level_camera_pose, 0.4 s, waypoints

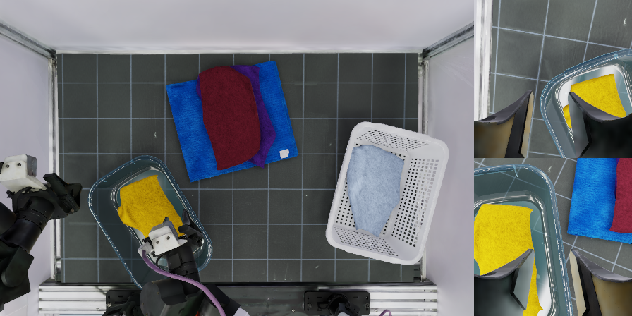R -152 636 -160, -35 50 79, 92 1 39, 45. L -404 615 -83, -9 80 59, 99 -1 16, 42. Camera 807, 0 100 -2, 100 0 0
R462659210465550579592501539045 L399654229491580559599499516042

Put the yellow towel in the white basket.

R448662211465551579588490546039 L399654229490580559599500517043
